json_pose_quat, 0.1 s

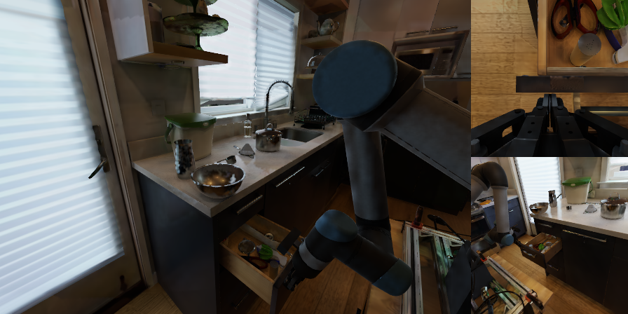R 406 180 -195, 32 0 -95, 0 -100 0, 1. Camera 255 604 367, 62 -70 -34, -75 -66 1
{"arm": {"position": [0.406, 0.180, -0.195], "rotation": [0.001, 0.987, 0.001, 0.162], "gripper": 0.001}}

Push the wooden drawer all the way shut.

{"arm": {"position": [0.422, 0.180, -0.197], "rotation": [0.000, 0.983, 0.000, 0.181], "gripper": 0.000}}
